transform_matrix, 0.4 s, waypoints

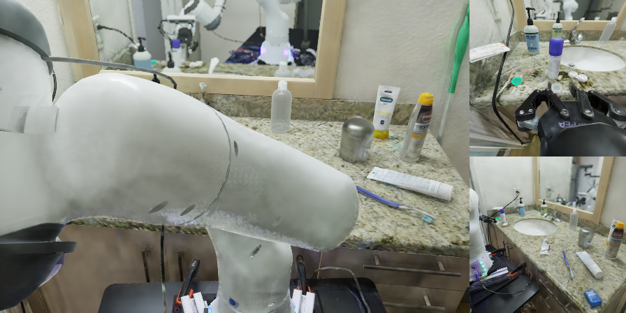R 292 401 31, 89 -23 -39, -25 -97 0, 50. Camera -402 46 577, 85 -3 -53, -3 -100 0
matrix: 0.375 -0.250 0.893 0.292 -0.099 -0.968 -0.230 0.401 0.922 -0.002 -0.387 0.031; gripper: 0.050

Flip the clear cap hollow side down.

matrix: 0.363 -0.225 0.904 0.306 -0.090 -0.974 -0.206 0.401 0.927 -0.006 -0.374 0.017
